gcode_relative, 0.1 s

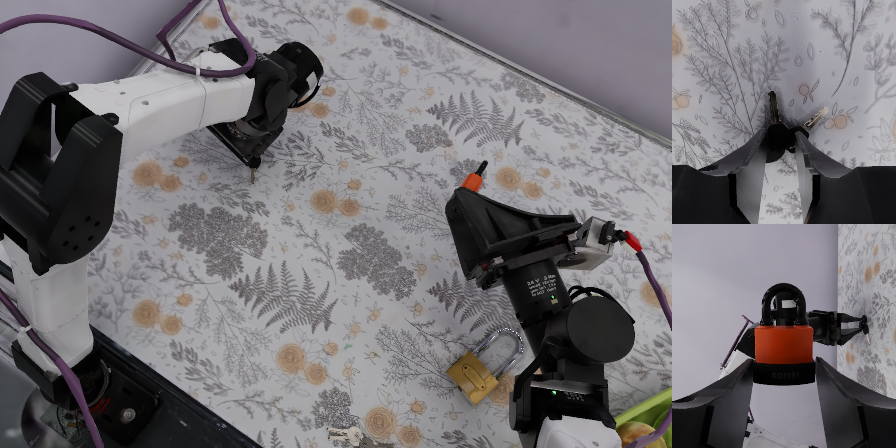R 408 -4 202, 65 76 -2, -3 -1 -100, 48. L 402 327 23, 8 52 -85, 99 -11 3, 24. Camera 139 -6 762, 29 19 -94, 54 -84 0

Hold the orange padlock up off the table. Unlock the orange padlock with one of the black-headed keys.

T1 G91 G1 X0.0 Y0.0 Z0.0 A0.0 B0.0 C0.0 S3.6
T2 G91 G1 X0.0 Y0.0 Z0.0 A0.1 B0.1 C0.1 S0.0
